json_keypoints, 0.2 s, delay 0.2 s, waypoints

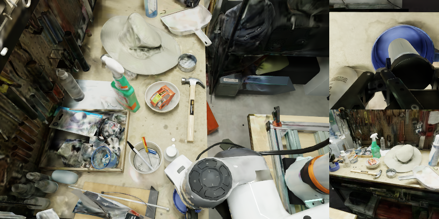R 439 104 79, 0 1 -100, -1 100 1, 49. Camera 508 162 790, 4 -45 -89, -100 -8 -1
{"arm": {"points": [439.3, 103.2, 199.3, 439.8, 69.5, 79.1, 439.1, 138.1, 79.5]}}

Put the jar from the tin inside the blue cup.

{"arm": {"points": [440.7, 102.9, 200.2, 440.2, 84.6, 80.3, 439.7, 120.7, 80.2]}}
